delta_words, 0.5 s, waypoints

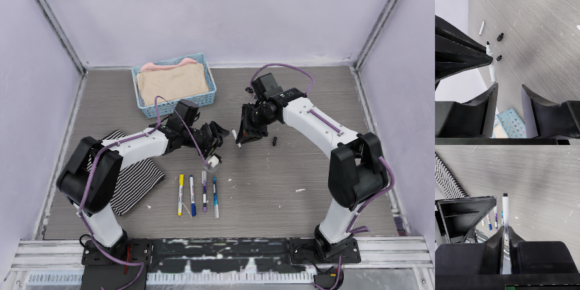R 55 810 476, -50 84 20, 87 49 10, 8. L 1 837 495, 82 57 9, -50 78 -39, 40. Camera 949, -2 87 49, 100 2 0

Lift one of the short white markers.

R down 4 tipnear 1 close 8 L right 9 up 17 away 7 tipaway 2 tipright 5 open 1
